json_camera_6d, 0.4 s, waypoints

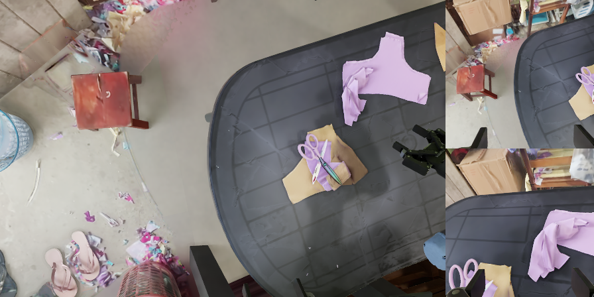R 477 -35 906, -62 -57 54, 78 -50 38, 88. L 80 227 578, -19 -52 83, 98 -1 22, 88. Camera 956, 22 7 -97
{"right": {"position": [0.477, -0.035, 0.906], "rotation": [-0.057, -0.658, -0.751, 0.782, -0.497, 0.376], "gripper": 0.088}, "left": {"position": [0.080, 0.227, 0.578], "rotation": [0.109, -0.854, -0.508, 0.976, -0.005, 0.218], "gripper": 0.088}}

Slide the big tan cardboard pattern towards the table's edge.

{"right": {"position": [0.395, -0.021, 1.007], "rotation": [-0.090, -0.537, -0.839, 0.651, -0.669, 0.359], "gripper": 0.088}, "left": {"position": [0.080, 0.227, 0.578], "rotation": [0.109, -0.854, -0.508, 0.976, -0.005, 0.218], "gripper": 0.088}}
